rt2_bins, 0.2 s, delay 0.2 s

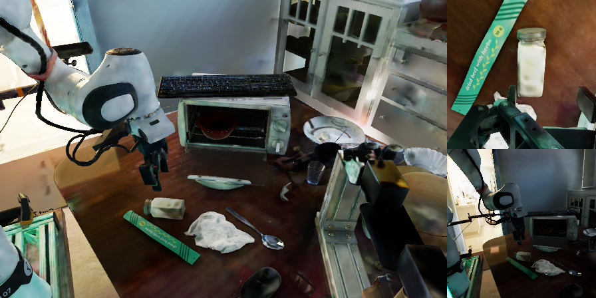R 366 140 120, 8 -5 -100, 53 85 0, 70. Camera 256 -481 678, 34 72 -60, 91 -42 0

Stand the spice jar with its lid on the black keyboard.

0 130 127 122 128 128 128 1
